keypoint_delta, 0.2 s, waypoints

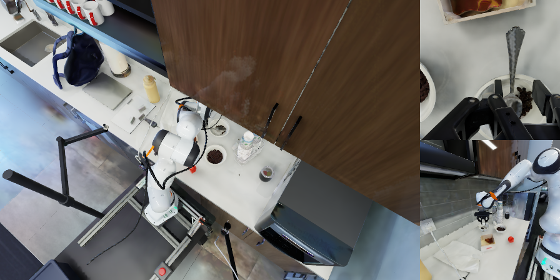R -28 1452 870, 3 100 -1, -6 1 100, 35. Camera 1602, 0 89 45, 100 0 0

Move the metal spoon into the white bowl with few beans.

R503497503493500506492499497
